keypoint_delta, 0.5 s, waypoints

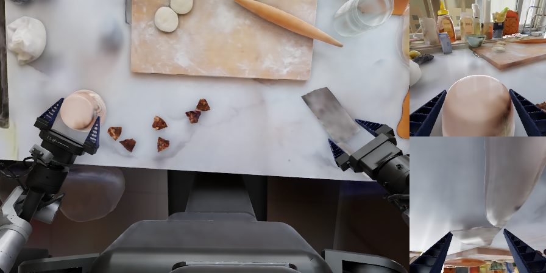R 346 835 -106, -31 86 40, -79 0 -61, 85. L -355 804 -48, 46 5 89, 89 0 -46, 103. Camera 849, -3 99 -14, 100 3 0

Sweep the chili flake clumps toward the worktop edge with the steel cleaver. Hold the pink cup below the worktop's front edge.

R499505501496500499503500504 L500500500500500500500500500
